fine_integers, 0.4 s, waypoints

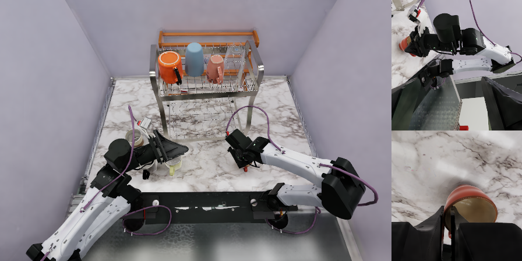R 172 -167 45, 31 3 -95, 44 -89 12, 7. L 137 87 286, 46 -88 -6, -27 -20 94, 87. Camera -113 42 855, 49 -1 -87, -1 -100 0
17162,-16749,4533,29672,7228,4851,681,13658,8677,28569,16613,1185,6304,8723

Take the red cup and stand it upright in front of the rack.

17097,-16673,5108,29664,7229,4820,3534,13721,8707,28572,16635,1145,6287,8780
